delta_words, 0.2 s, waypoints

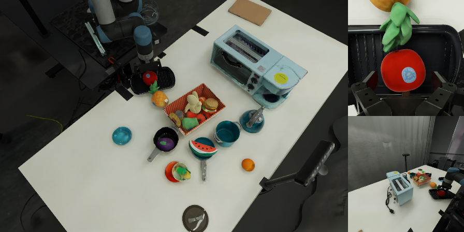R -135 990 759, 0 100 0, -97 0 -24, 85. Camera 1066, 0 89 45, 100 0 0

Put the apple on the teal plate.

R down 32 away 1 tipaway 0 open 1
